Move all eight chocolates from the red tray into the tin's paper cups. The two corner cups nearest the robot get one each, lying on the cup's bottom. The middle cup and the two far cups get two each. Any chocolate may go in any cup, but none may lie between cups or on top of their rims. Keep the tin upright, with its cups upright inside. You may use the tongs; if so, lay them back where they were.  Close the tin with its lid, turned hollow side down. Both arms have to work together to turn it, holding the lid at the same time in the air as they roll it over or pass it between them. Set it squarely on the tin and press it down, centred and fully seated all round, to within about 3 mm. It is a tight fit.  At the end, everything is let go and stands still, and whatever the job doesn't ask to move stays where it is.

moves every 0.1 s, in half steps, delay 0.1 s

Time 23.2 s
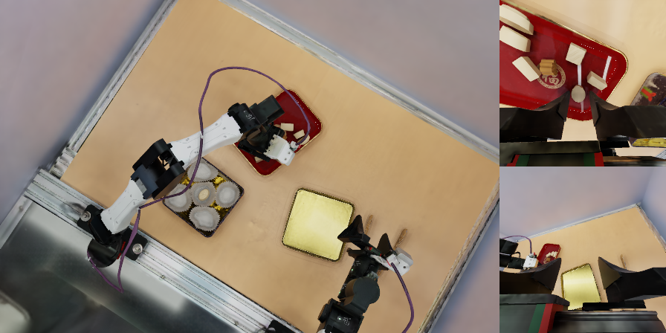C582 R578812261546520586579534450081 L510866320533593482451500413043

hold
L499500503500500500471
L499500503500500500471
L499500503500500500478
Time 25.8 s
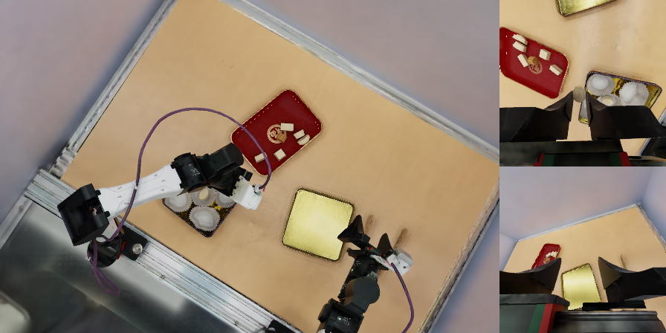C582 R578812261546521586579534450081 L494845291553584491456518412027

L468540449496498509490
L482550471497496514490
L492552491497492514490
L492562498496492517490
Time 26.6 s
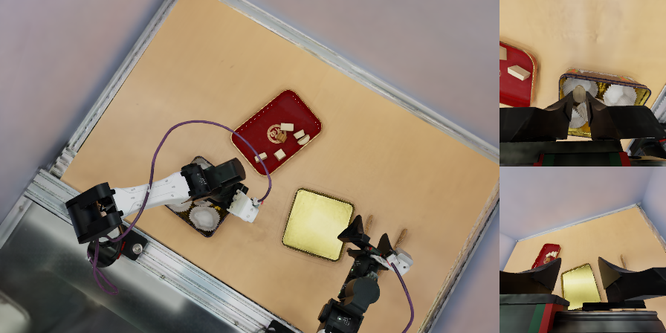C582 R578812261546521586579534450081 L488859282539590483453504412027

L504520507503496505490
L507514507504496502490
L507514507502498503490
L507514507503498505490
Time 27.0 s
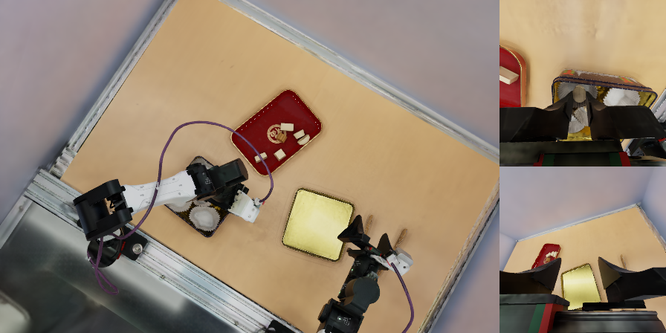C582 R578812261546521586579534450081 L487863281535592481453500412027

L505514509
L504510507
L501506506
L501502506
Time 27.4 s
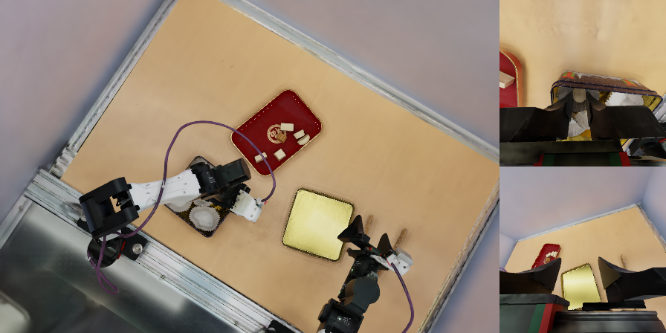C582 R578812261546521586579534450081 L488865282533592481453498412027

L501502506
L501502506
L501502506
L501502506
L501502506
hold
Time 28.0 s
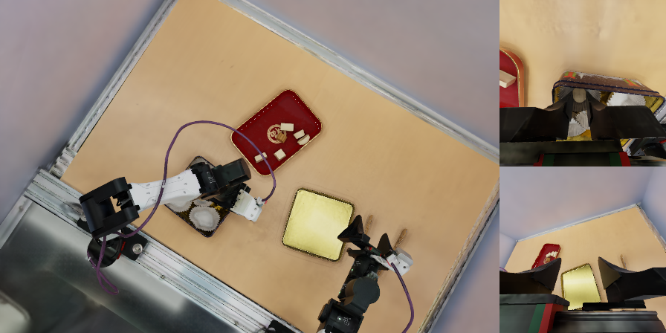C582 R578812261546521586579534450081 L488865282533593482453500412027

hold
L498502497
L497502495
L495502496
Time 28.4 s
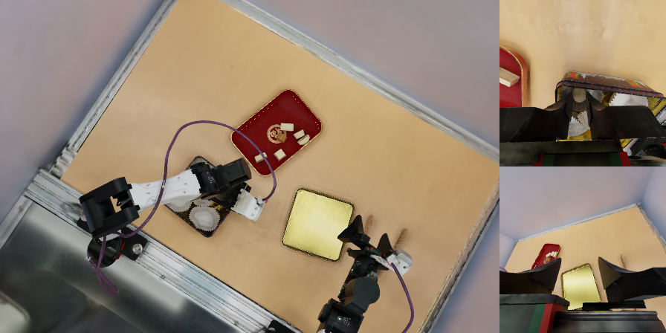C582 R578812261546521586579534450081 L488865283534593484453502412027

L495502496
L495502496
L496500498
hold
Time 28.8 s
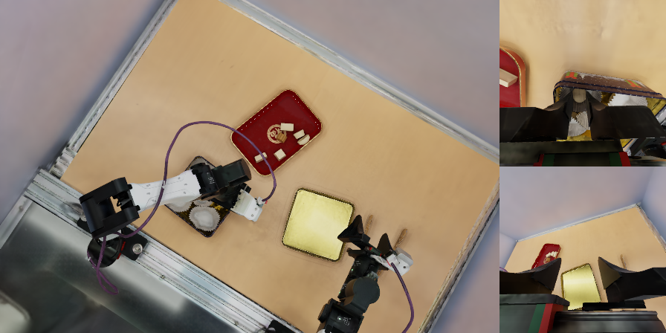C582 R578812261546521586579534450081 L488866283534593483453501412027

hold
hold
L499498498498500501514
L499498498498500501507
L500498500498500501505
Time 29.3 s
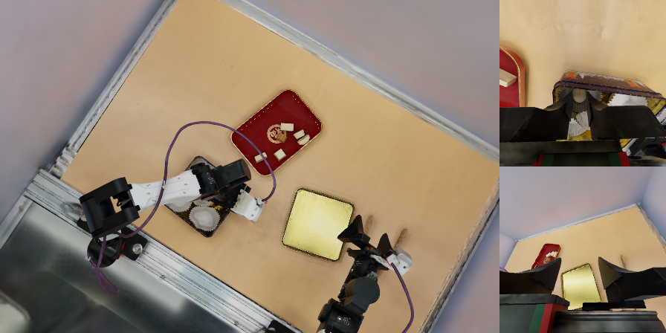C582 R578812261546521586579534450081 L488866283533593483454501411032

hold
hold
hold
hold
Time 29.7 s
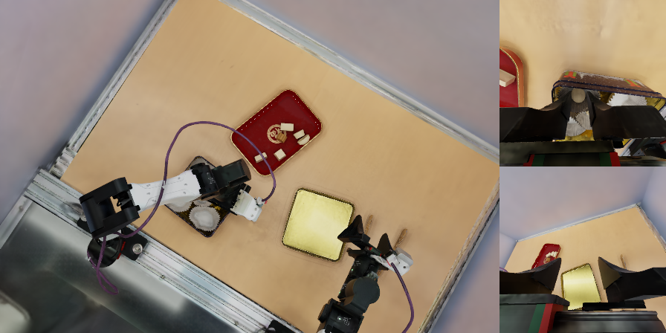C582 R578812261546521586579534450081 L487866282533593483454500411033

hold
L503498501
L506476501502500492500
L506456501505500485500
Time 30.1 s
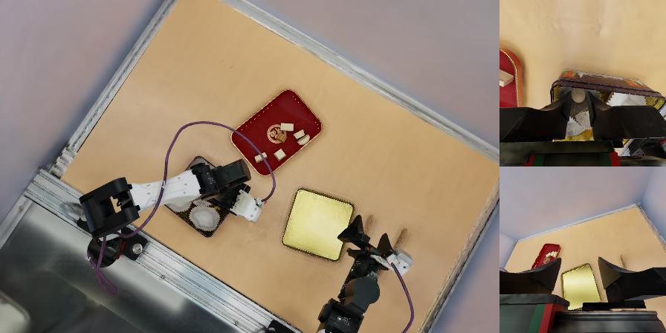C582 R578812261546521586579534450081 L487866282532593483454500411033

L507422500510500475500
L507392500514500466500
L507394507509486473500
L507412512502472485500
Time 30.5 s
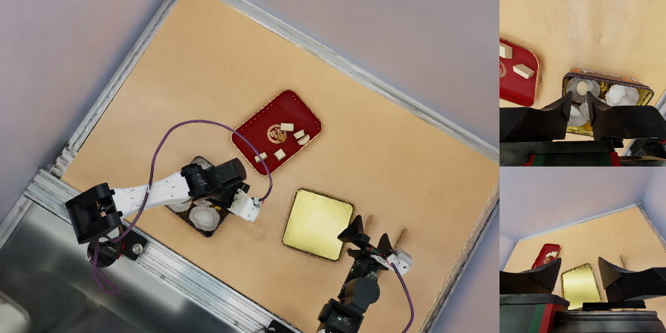C582 R578812261546521586579534450081 L489854283544589488455510411033

L518450529494458499500
L534468547494450501500
L547482565494444501500
L549498576493442504500
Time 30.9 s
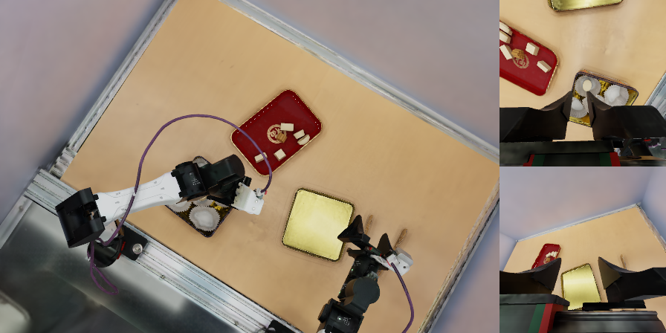C582 R578812261546521586579534450081 L493844286550586493469510406033

L550504582494438506500
L554500584495438503500
L552502581497438502500
L548508578497440502500
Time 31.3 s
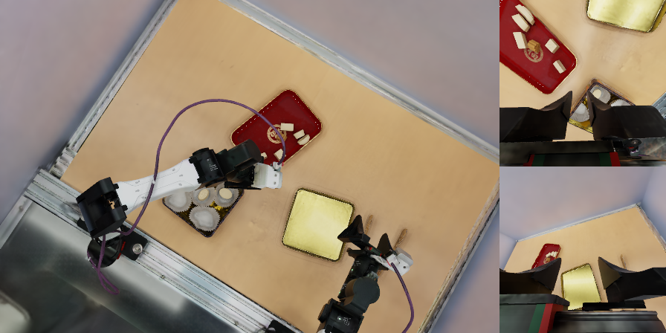C582 R578812261546521586579534450081 L502845296548588501494505400033

L530510559498454501500
L525518553499456503500
L520522544499458503500
L527520547500460500500
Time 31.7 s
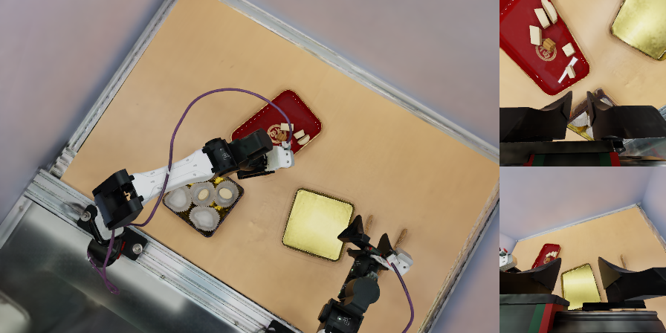C582 R578812261546521586579534450081 L507847303545589508516501401033

L522524543502464499500
L514524538502468499500
L515518535505472497500
L519512535507476496500
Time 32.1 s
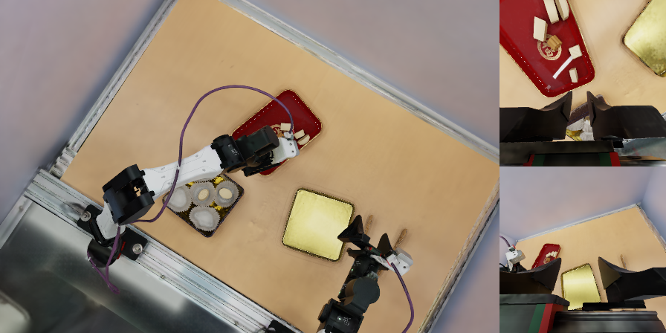C582 R578812261546521586579534450081 L509851305541590512530499404033

L521510534509478495500
L521510534507480493500
L521512534507480493500
L520508532509482495500
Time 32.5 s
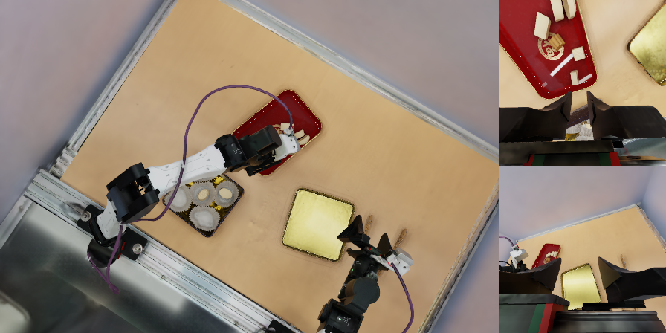C582 R578812261546521586579534450081 L510854306540591514537498407033

L516504530509486495500
L515498528509490495500
L514494527510492494500
L514494527510494494500
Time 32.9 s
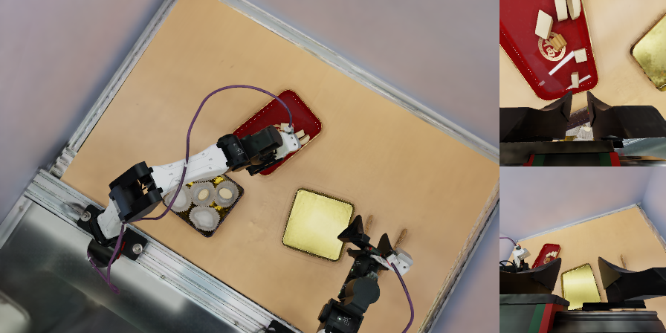C582 R578812261546521586579534450081 L510855307539591515541497409033

L514496527510494494500
L512496523509496495500
L508498516505496497500
L504500510
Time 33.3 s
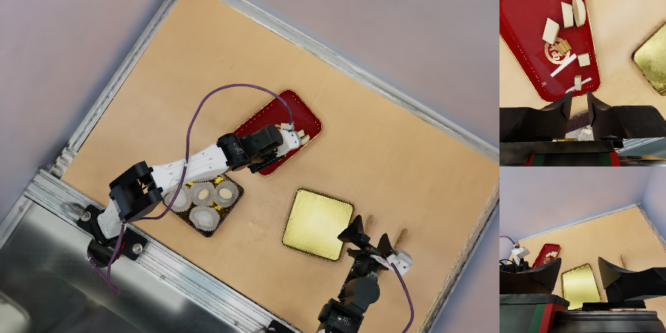C582 R578812261546521586579534450081 L512855309541589519542499409033

hold
hold
hold
hold
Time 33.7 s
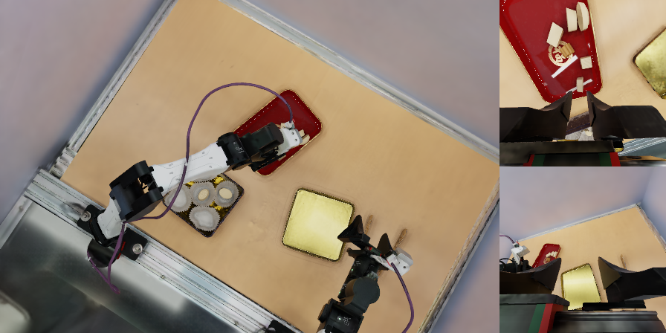C582 R578812261546521586579534450081 L512855310541589520543500410033

L499518498498504504500
L499532498495504508500
L499532498495506508500
L496534498495504508500
L496526498497504507500
L498522497499506506500
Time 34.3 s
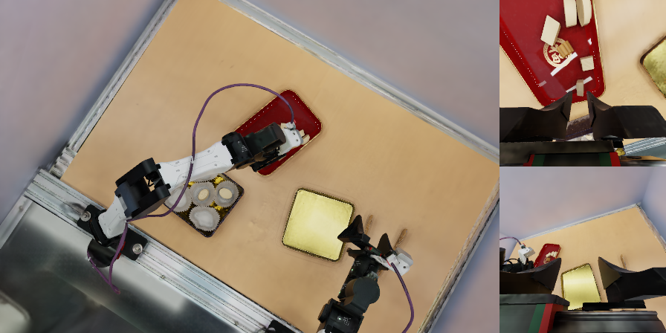C582 R578812261546521586579534450081 L512860311538591518544500410033

L499518498499506506500
L499516498499506506500
L499514498498506504500
L498516497498506504500
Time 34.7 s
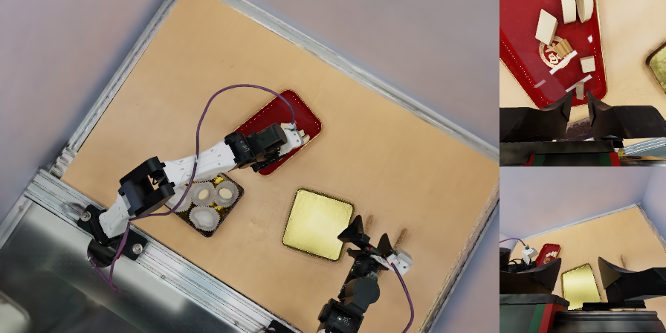C582 R578812261546521586579534450081 L512863311536592517544500410033

L495518496499506506500
L495518496499506506500
L498512497498506504500
L499504498
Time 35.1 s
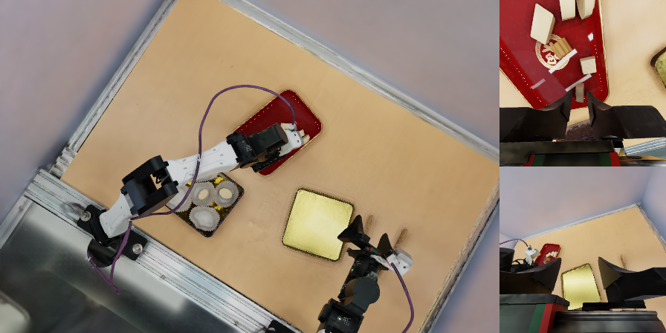C582 R578812261546521586579534450081 L512866311534592517544500410033

hold
L498498497
L495500496
L495500496
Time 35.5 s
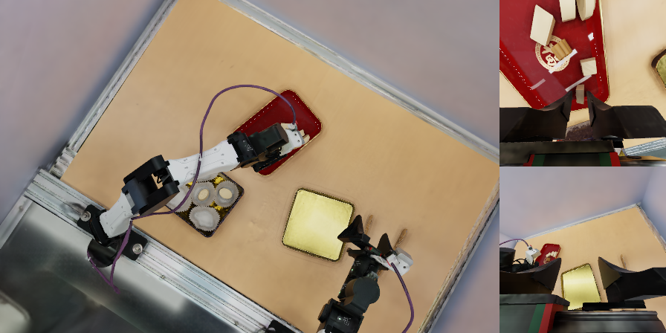C582 R578812261546521586579534450081 L512866311534592517543500410033

L497500495
L497500495
L497500495
L497500495
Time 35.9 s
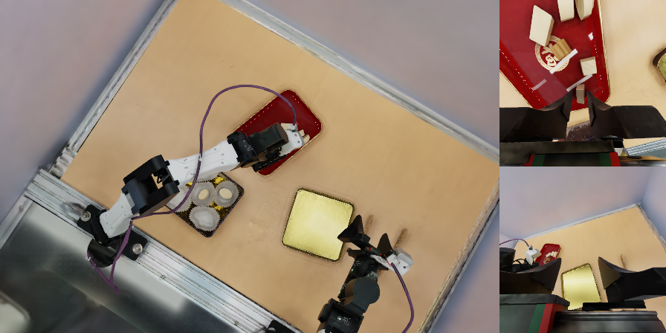C582 R578812261546521586579534450081 L512866311534593516541501409033

L498500497
hold
hold
hold
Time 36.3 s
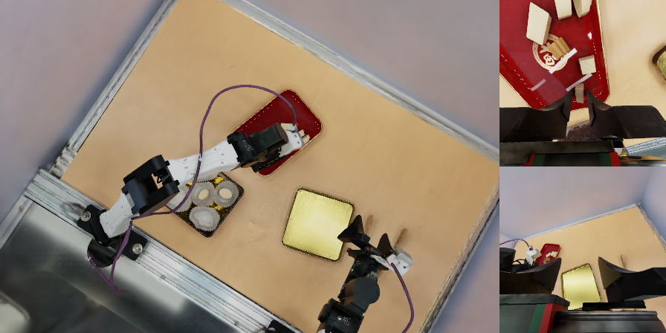C582 R578812261546521586579534450081 L512866310534593515541500409033

hold
L500500500500498500474
L500500500500498500474
L500498500502498499482
L500500500500498500494
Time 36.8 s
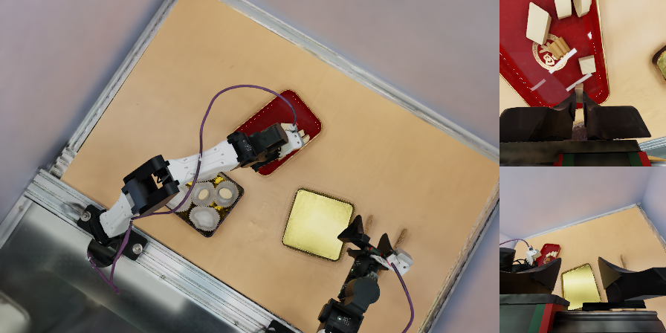C582 R578812261546521586579534450081 L512866310534593515541500409014

L500500500500498500494
L500500500500498500494
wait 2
L500478500502500496490
L500458500505500492490
L499424498507498489490
L496390498509498485490
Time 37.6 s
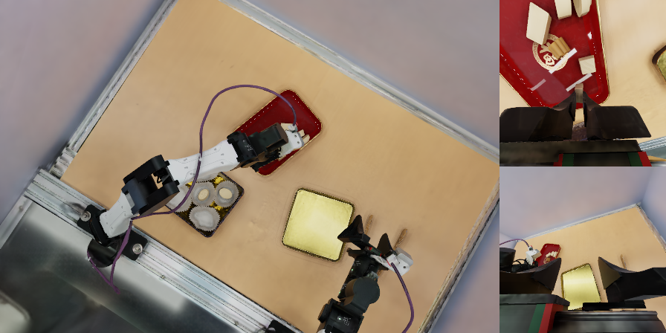C582 R578812261546521586579534450081 L512865311535593515541500409014

L472372482508498483490
L450374468507498484490
L426416452505498490490
L416456444503498493490
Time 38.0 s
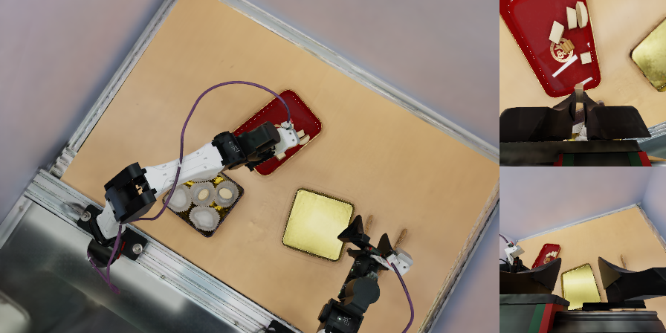C582 R578812261546521586579534450081 L507846308543588520542500409014

L418488443
L426500445502498496490
L437496447504500491490
L441490450507500489490
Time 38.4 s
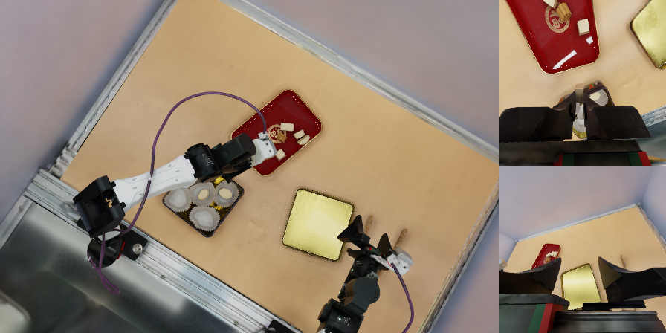C582 R578812261546521586579534450081 L494846300541589518543499410014

L440488452508498486490
L443490453508498486490
L445494456507498489490
L462496469506498491490
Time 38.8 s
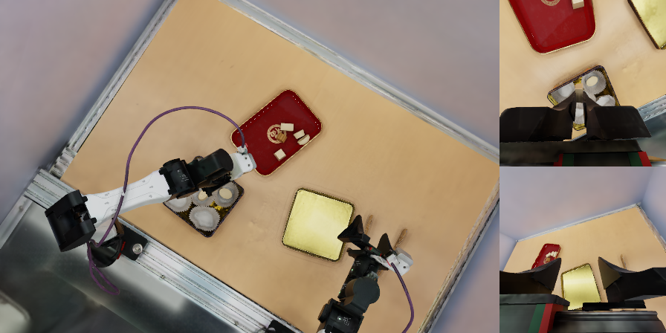C582 R578812261546521586579534450081 L483845292545587519542498409014

L472506477506498491490
L477514481506498494490
L474522481504498495490
L481516484506498494490
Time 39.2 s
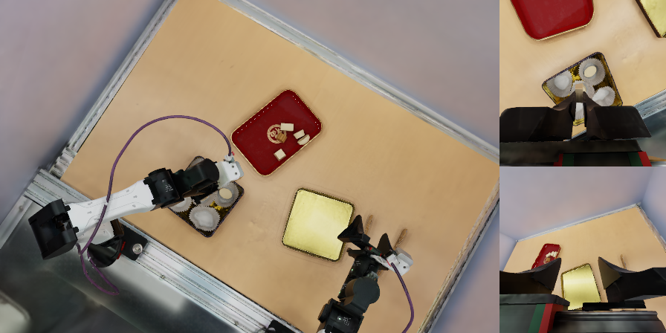C582 R578812261546521586579534450081 L476846287547586520543498410014

L486510490505498492490
L490508492506498494490
L493506493506498494490
L492508491506500494490
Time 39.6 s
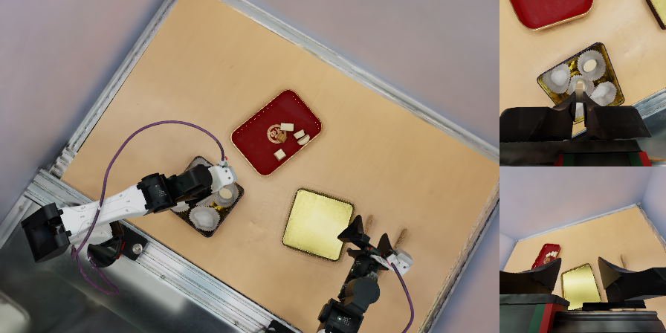C582 R578812261546521586579534450081 L473848285548586520543498410014

L489510490504500495490
L491508494504500495490
L498506497504498495490
L502504499505498497490
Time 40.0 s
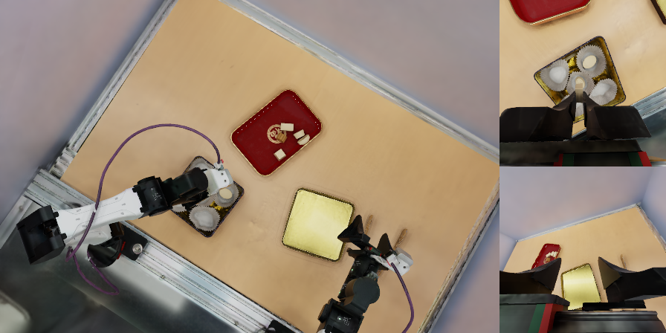C582 R578812261546521586579534450081 L471849284548585521543497410014

L504504500
hold
hold
hold
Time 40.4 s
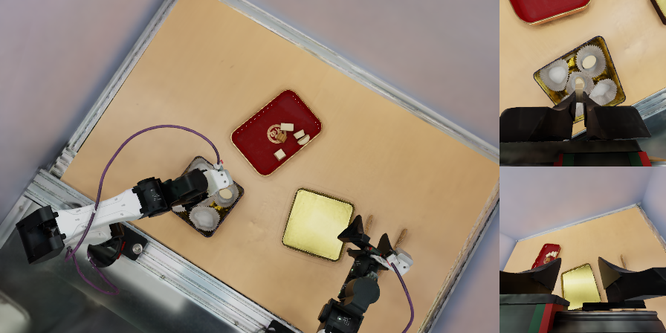C582 R578812261546521586579534450081 L471850284549585522543498410014

hold
hold
hold
hold
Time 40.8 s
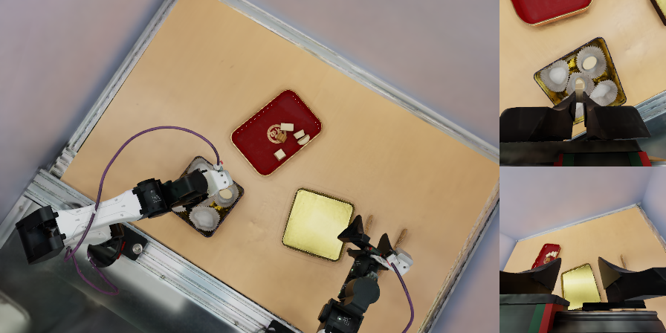C582 R578812261546521586579534450081 L472850284549584523544499410014

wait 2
L496520498495502508490
L493536497492502514490
L491548496491502520490
L491550496490502522490
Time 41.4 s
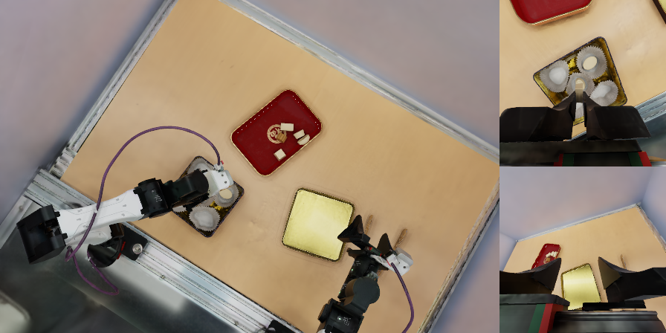C582 R578812261546521586579534450081 L471852284547585522544499410014

L494542499493500519490
L497530499492500514490
L501524502493500511490
L504520502495500510490
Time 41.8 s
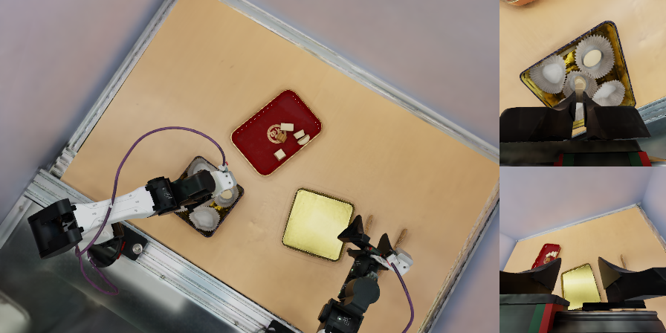C582 R578812261546521586579534450081 L470859283538590519544500410014

L507518503495500510490
L509514504495500508490
L510506505
L513498506
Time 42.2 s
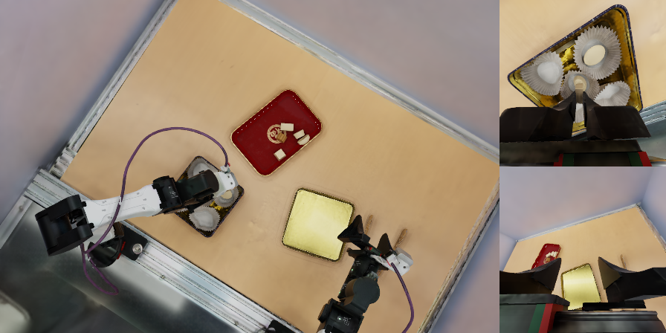C582 R578812261546521586579534450081 L469862282534593517544500410014

L513498506
L512498504
L512498504
L510498505
L510498505
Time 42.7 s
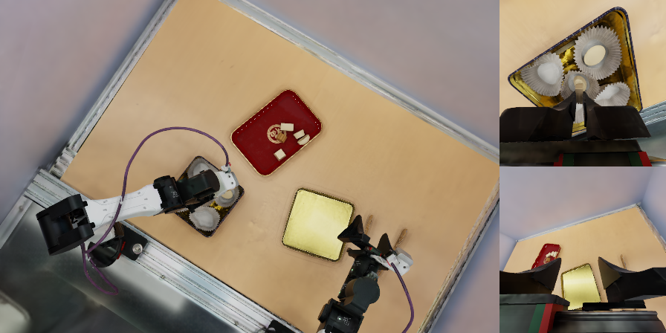C582 R578812261546521586579534450081 L469862283534593517544500410014

L507498503
hold
hold
hold
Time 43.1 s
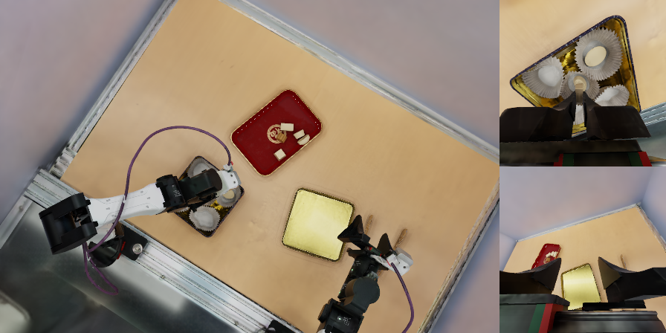C582 R578812261546521586579534450081 L470862283534593517544500410014

hold
L500498500498502501529
L499498498498502501529
L499500498498502501525
L495502496
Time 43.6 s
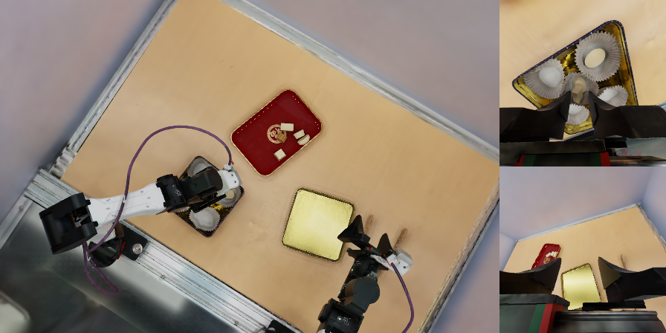C582 R578812261546521586579534450081 L471861283534592517544500410040

L493504497
L493504497
L493504497
L494502499
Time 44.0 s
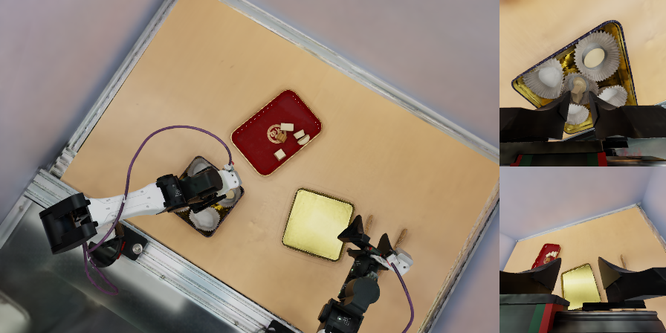C582 R578812261546521586579534450081 L471861283534592516544500410041

L494502499
L496482500505500492500
L498462501508500483500
L502428503514498470500
